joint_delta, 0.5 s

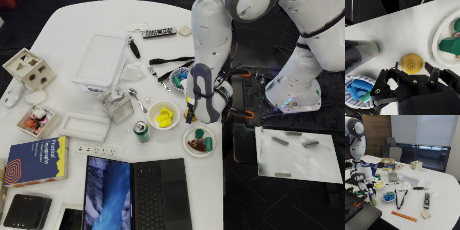R joints 0 51 11 -143 36 196 -14, 363 36 8, 0 0 -100, 24 97 0, 88. Camera 416 544 994, 4 -45 -89, -100 -8 0

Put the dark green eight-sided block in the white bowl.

R498494501496502496502500
